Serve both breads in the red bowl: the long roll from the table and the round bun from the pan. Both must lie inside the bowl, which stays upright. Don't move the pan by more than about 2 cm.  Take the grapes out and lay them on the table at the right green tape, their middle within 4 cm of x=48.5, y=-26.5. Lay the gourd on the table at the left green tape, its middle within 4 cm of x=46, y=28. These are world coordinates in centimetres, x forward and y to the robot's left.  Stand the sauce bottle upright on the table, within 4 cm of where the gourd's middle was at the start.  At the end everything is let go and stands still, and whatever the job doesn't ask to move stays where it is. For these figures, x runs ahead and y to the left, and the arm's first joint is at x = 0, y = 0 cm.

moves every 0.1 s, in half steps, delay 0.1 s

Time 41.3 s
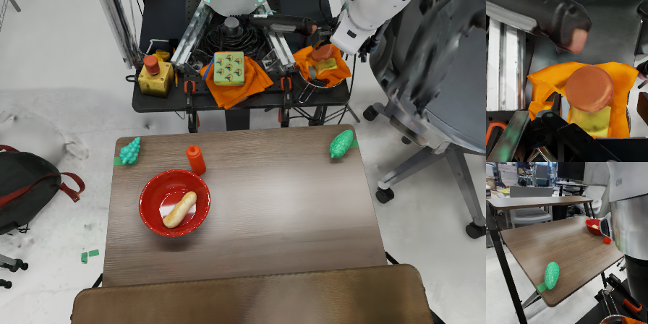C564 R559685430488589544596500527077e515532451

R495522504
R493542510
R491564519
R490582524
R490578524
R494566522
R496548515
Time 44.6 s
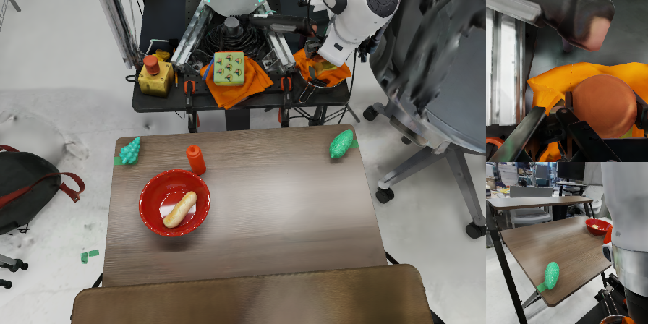C564 R554694430489589544596499527057e518535445

R382404368496488501490
R375420371494484502490
R373434372494480502490
R373444372493476500490
R373448372493474500490
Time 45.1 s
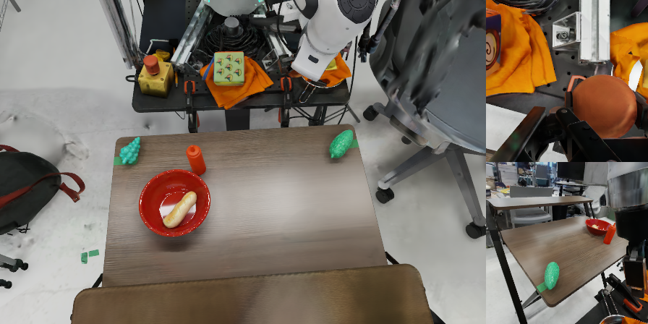C564 R534683405487591538594499534057e507531448

R372450371492472499490
R371450369490470500490
R371452369490468500490
R371456366490468500490
R371460363490468497490
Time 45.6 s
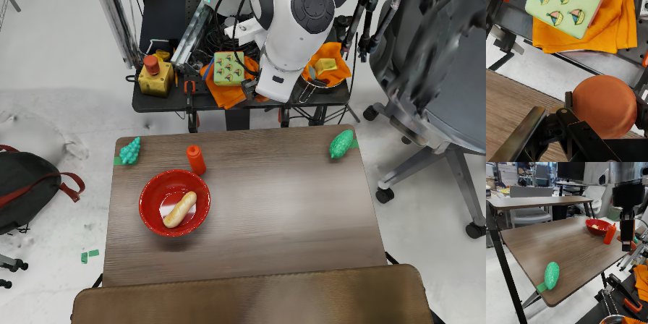C564 R511677382485595529586499550057e501531446

R370466362490468497490
R370468357490468497490
R368472356490468497490
R370474355490468497490
R369482353490470497490
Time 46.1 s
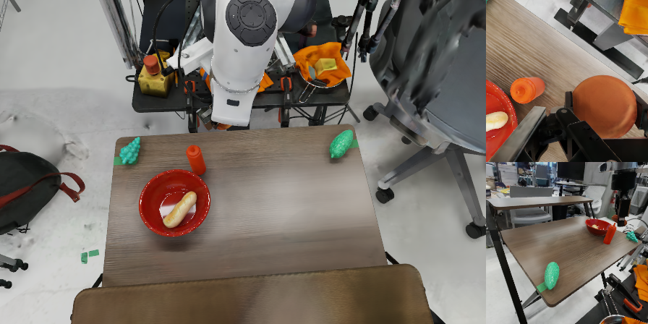C564 R488672359486597519575498566057e496534439

R369490353493472497490
R373510355495476496490
R378530359495478496490
R402556378496484495490
R423574397496486495490
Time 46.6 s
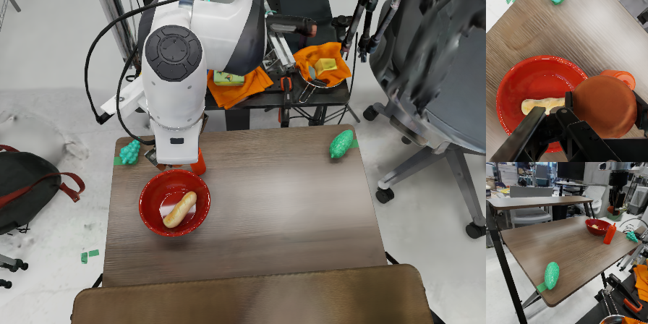C564 R465673336486598511563500578057e490542427

R454572427498492497490
R476562446498494497490
R489538461
R496518471
R497498475
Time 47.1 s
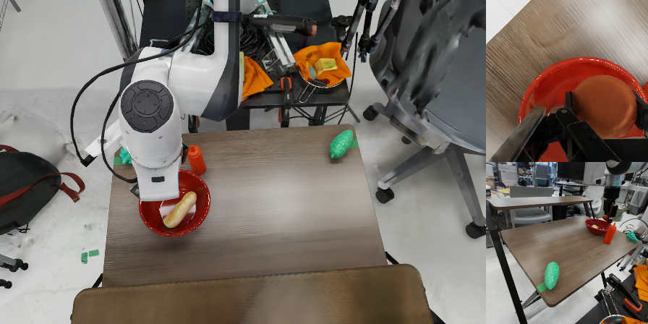C564 R457688327486599510559500581057e487554415

R495486479
R496482481
R495480484
R495482484
R495482486
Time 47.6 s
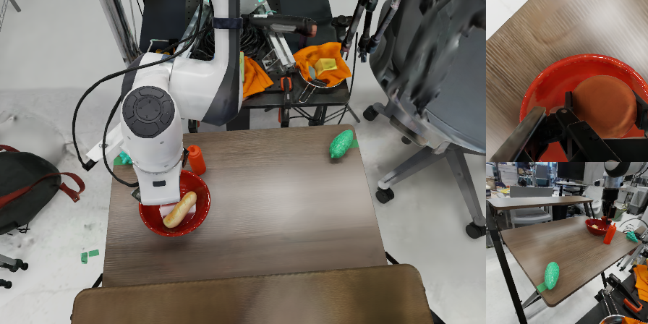C564 R458689326486599510558500581057e487555414

R495484489
R496488495
R500492500
R504496505
R504498505
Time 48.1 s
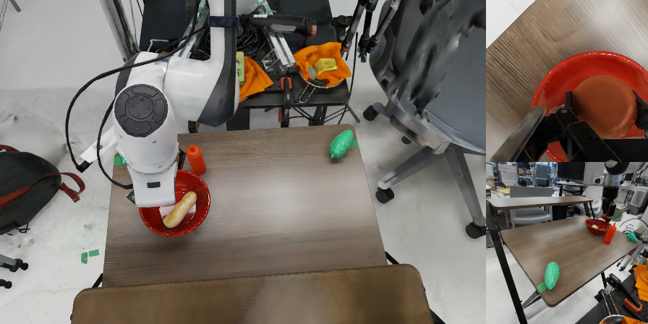C564 R457688324487599508559501581057e486555414

R502498506
R501498504
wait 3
R498516501
R498536501
R498556501
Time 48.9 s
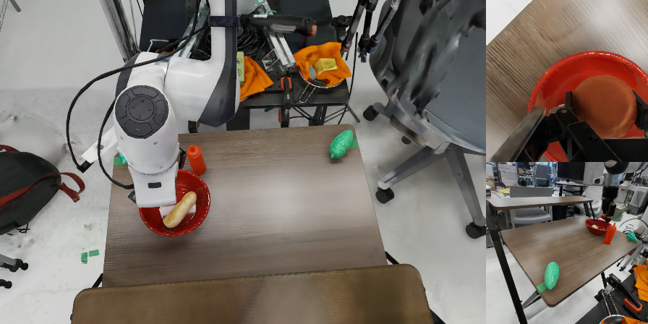C564 R457688324488599509559500581057e486555414

R497572500
R498572494
R496564488
R497548485
R497536482
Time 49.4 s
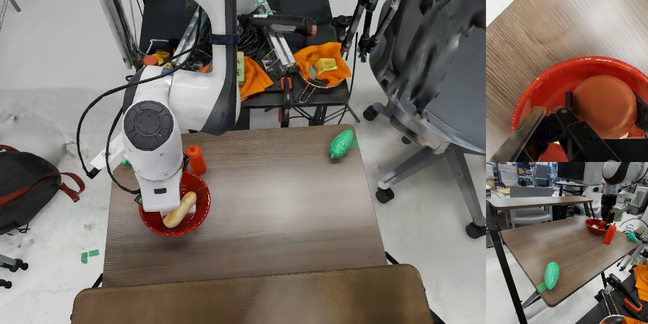C564 R457697327488599512558498581057e485559411

R497524482
R497518482
R495514484
R497512485
R497514485
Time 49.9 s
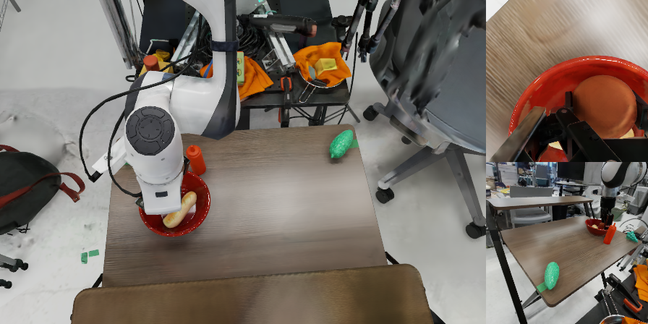C564 R457699326488599511558498581057e485561410

R498514487
R497514490497502502514
R500510493498502501514
R499506496498502501514
R499500496498502501508
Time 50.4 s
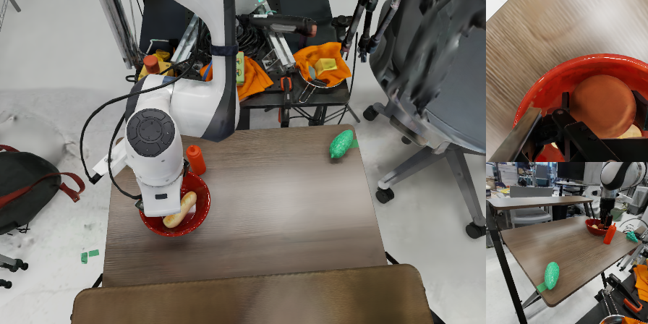C564 R457701325487599510559500581067e485562409

hold
hold
hold
hold
hold
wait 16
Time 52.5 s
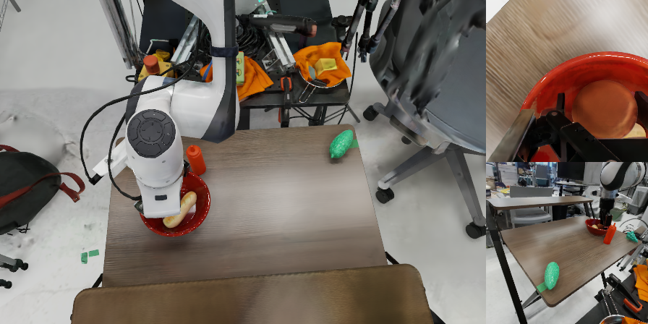C564 R457701324487599509559500581071e485562409

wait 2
R501478504
R502458503
R505430506502502499493
R507410513502502499493
R515402521500522497495
R522400531498542494500
R534410544494572492500
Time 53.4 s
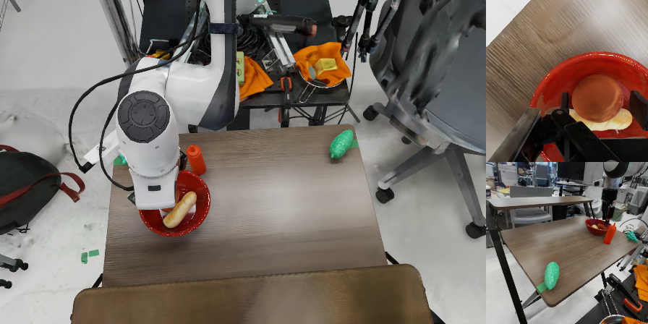C564 R457689324487599509564501577063e486555414

R546418553489592488500
R555436566486608488500
R562450576485614489500
R566464581484606492500
R567474582484596495500
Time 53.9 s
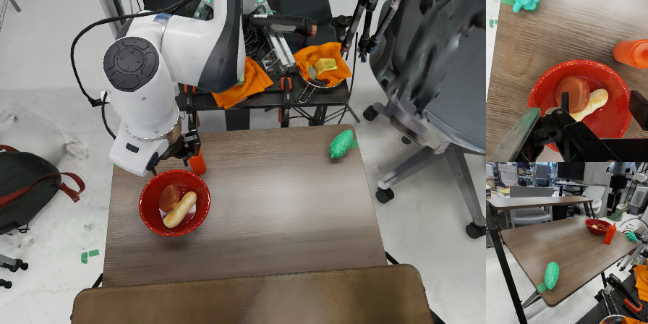C564 R463676332496600508594501534063e488545424

R560484573485568496500
R552490561488546497500
R534498540490526497500
R521504522493514497500
R509504506495508496500
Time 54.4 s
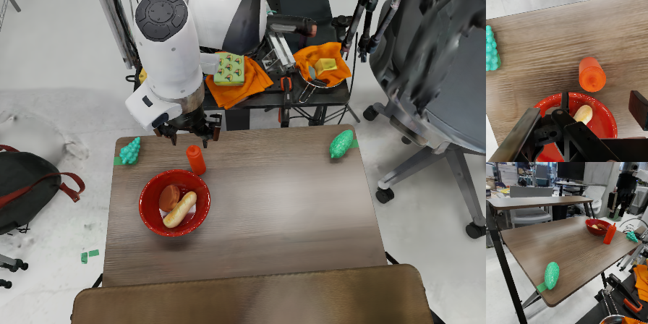C564 R473674346499600502600502492063e492536435

R503502498496504498500
R501500492496504498500
R502498489495504496500
R502496486495504496500
R502496486495502496500
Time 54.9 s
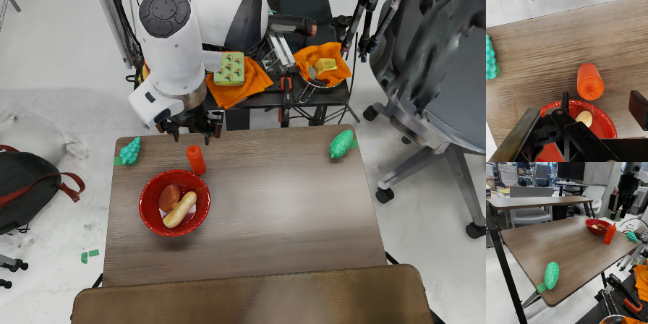C564 R474675348499600502600501490063e492535436

R502498489
R501498492
R501500494
hold
hold
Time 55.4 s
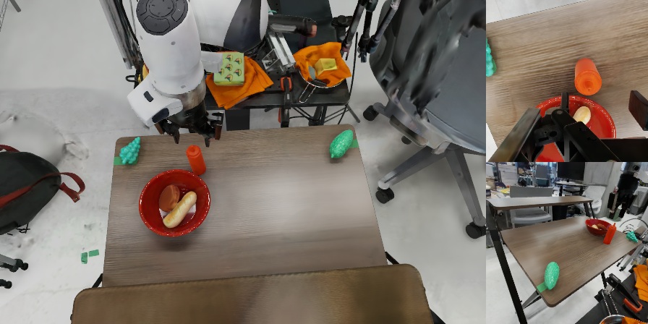C564 R474674346500600500599500489063e492535436

hold
hold
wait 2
R499524498
R496548498
R496578498
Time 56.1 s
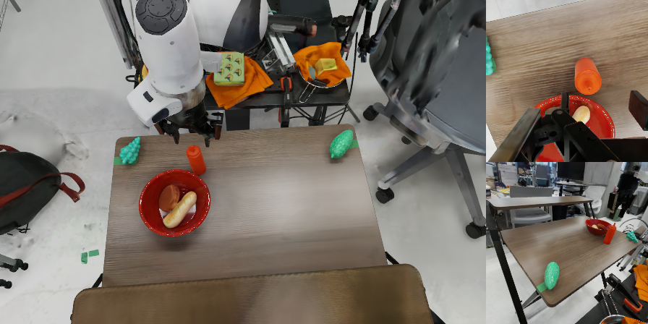C564 R474675346501600500599499490063e492536436

R496604501
R497598500
R499586498
R499560496
R499540491
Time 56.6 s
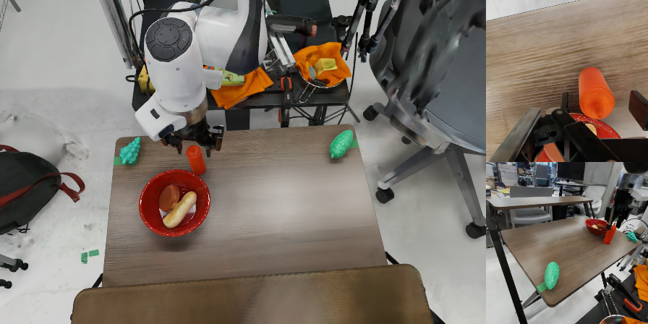C564 R474688347500600500599500490063e493541428

R497522490
R499514491
R499510491
R500510493
R501510494
R501510494
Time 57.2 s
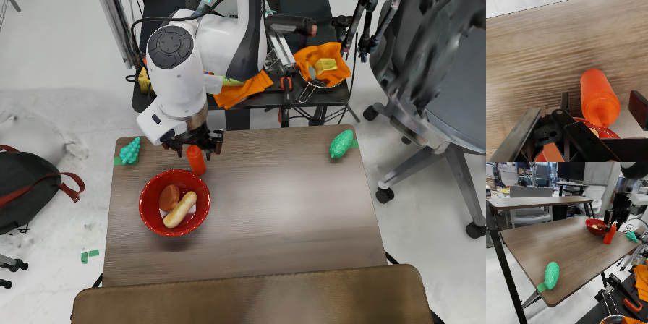C564 R474691347499600500599501490063e493543426

R499510496500502500460
R499510496500500500460
R500506497500500500460
R502504499500500500460
R500500500500500500460
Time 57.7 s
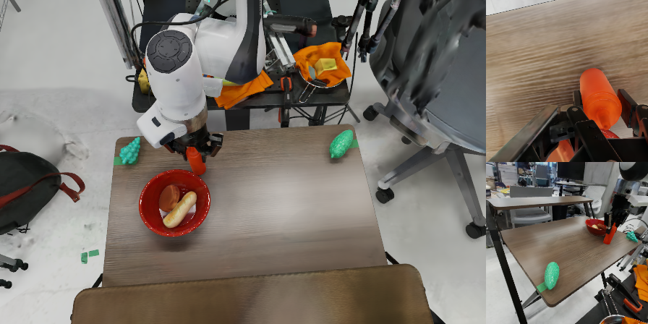C564 R474692346500600500599500490037e492544425

R498500501500500500466
R500500503501500502467
R500500503501500502467
R514482499
R526464496
R575452488
R619442483
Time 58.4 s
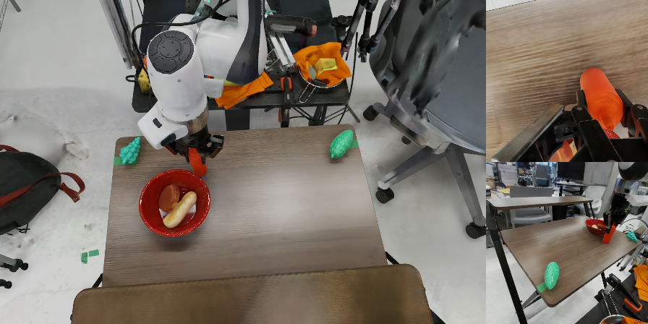C564 R475692345500600499599500490033e493544425

R660446483
R679452481
R682466482
R678476480
R671486477505502504490
